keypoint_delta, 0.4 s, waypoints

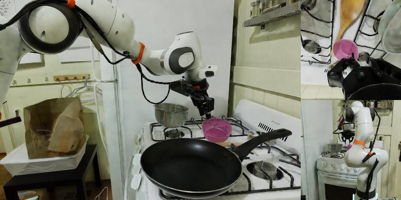R 225 235 748, 28 95 14, -33 -4 94, 40. Camera 336, -1 21 98, 100 4 0

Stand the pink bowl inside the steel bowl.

R514534507497500512498497502
